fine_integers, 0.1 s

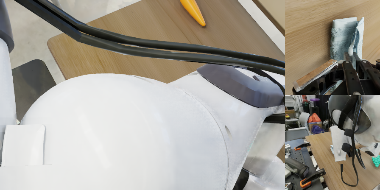R 531 -30 61, 14 66 -73, 18 71 68, 9. Camera 265 -291 811, 23 45 -86, 89 -45 0
53133,-3036,6106,3370,28478,11170,900

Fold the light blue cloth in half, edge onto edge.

53446,-3223,6341,3320,28351,11103,37
